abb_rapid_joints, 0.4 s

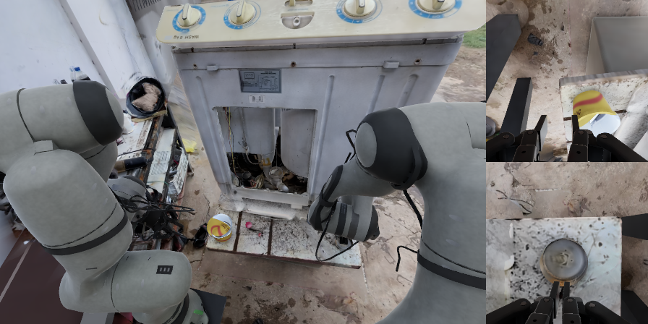R joints 12 34 1 -148 22 182 80, 398 -212 54, 0 0 -100, -100 -1 0, 8. L joints 15 11 25 -157 -52 138 -2, 262 414 155, 11 -49 -86, 99 3 11, 32. Camera -71 -36 967, 65 25 -72, 24 -96 -12
T_ROB_R: MoveAbsJ [12.4,33.5,1.4,-147.5,21.9,181.7,80.5], vmax, fine, tool0;
T_ROB_R: g_MoveTo 8.2;
T_ROB_L: MoveAbsJ [14.8,11.4,24.9,-157.2,-51.6,138.2,-2.4], vmax, fine, tool0;
T_ROB_L: g_MoveTo 31.7;

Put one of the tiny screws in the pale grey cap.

T_ROB_R: MoveAbsJ [9.6,33.1,1.8,-148.1,21.1,181.9,78.6], vmax, fine, tool0;
T_ROB_R: g_MoveTo 0.0;
T_ROB_L: g_MoveTo 32.4;
